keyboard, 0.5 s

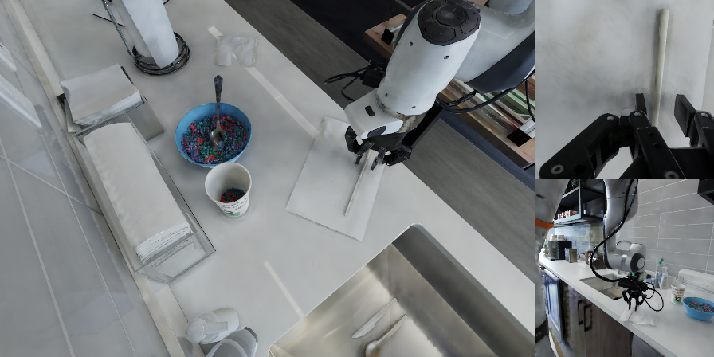R 229 546 317, 3 100 0, 89 -2 -45, 32. Camera 739, 0 90 45, 100 0 0

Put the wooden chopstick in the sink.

> f6
